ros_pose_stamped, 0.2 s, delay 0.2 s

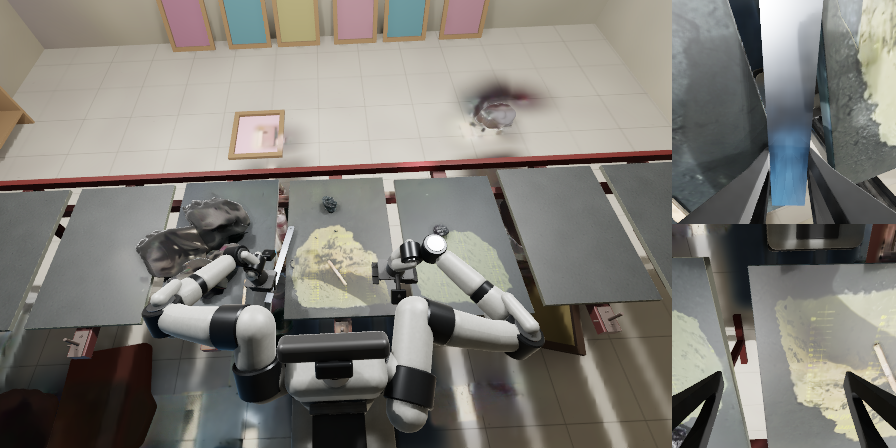R 305 -179 131, -1 2 -100, 2 100 2, 89. L 331 227 27, -8 -23 -97, -21 -95 25, 25. Camera -131 -14 1196, 53 1 -85, -3 -100 -2
right_pose: {position: {x: 0.3052, y: -0.1794, z: 0.1305}, orientation: {x: -0.008, y: -1.000, z: -0.010, w: 0.006}}
right_gripper: {position: 0.0890}
left_pose: {position: {x: 0.3314, y: 0.2268, z: 0.0269}, orientation: {x: 0.986, y: -0.111, z: -0.025, w: 0.122}}
left_gripper: {position: 0.0252}

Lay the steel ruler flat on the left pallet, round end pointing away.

right_pose: {position: {x: 0.3032, y: -0.1782, z: 0.1294}, orientation: {x: -0.008, y: -1.000, z: -0.011, w: 0.005}}
left_pose: {position: {x: 0.3347, y: 0.2614, z: 0.0236}, orientation: {x: 0.994, y: -0.010, z: 0.000, w: 0.105}}
left_gripper: {position: 0.0147}
